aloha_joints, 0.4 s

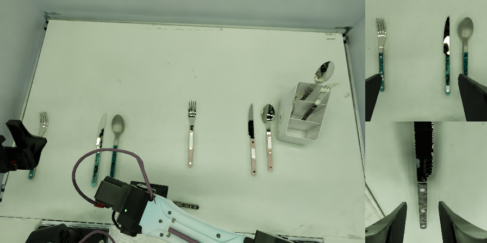R joints 73 121 92 -57 0 -12, 120 61 44, 1 7 -100, 100 -9 1, 36. L joints 17 52 66 -57 12 11, 239 348 268, 74 0 -67, 1 -100 1, 88. Camera 157 -4 749, 28 2 -96, 6 -100 -1
[0.289, 0.912, 1.157, -0.997, 0.213, 0.192, 0.99, 1.267, 2.112, 1.609, -0.991, -0.001, -0.210, 0.41]

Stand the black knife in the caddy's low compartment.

[0.289, 0.912, 1.157, -0.997, 0.213, 0.192, 1.00, 1.266, 2.136, 1.540, -0.896, 0.000, -0.206, 0.40]
